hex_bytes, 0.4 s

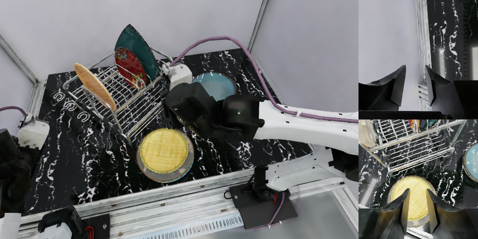R -29 455 344, -49 45 75, 85 5 53, 27. L -463 517 216, -57 54 62, 73 67 8, 35. Camera 716, 0 82 57, 100 0 0

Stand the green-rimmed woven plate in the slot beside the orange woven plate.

6C69D37E991D69DA15B3A800800800800800800971
